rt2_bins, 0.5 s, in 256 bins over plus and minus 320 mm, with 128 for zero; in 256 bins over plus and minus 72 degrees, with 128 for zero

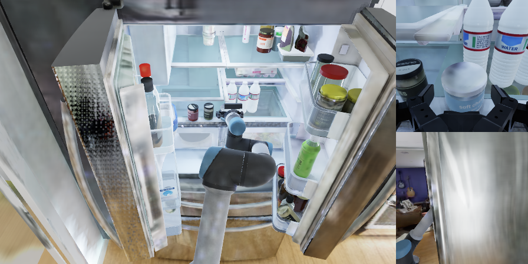R 905 -26 279, 93 4 -36, 4 -100 -1, 85. Camera -268 146 1106, 77 0 -64, 0 -100 0

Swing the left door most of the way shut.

0 78 137 126 127 130 122 120
